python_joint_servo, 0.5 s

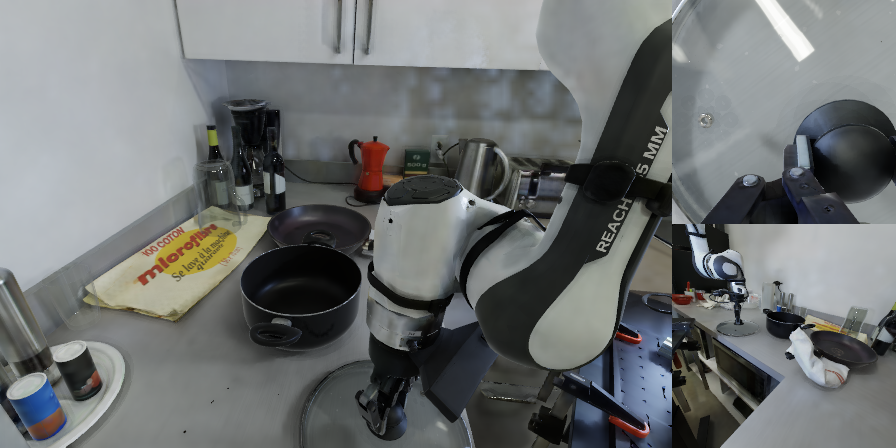R joints 29 30 1 -139 -8 169 46, 398 253 49, -1 0 -100, 13 99 0, 47. Camera 290 542 494, 53 -72 -44, -80 -60 3
arm.servo_j([0.512, 0.528, 0.024, -2.419, -0.137, 2.943, 0.805])
arm.gripper.move(0.047)

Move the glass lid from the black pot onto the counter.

arm.servo_j([0.519, 0.534, 0.023, -2.415, -0.168, 2.950, 0.841])
arm.gripper.move(0.007)
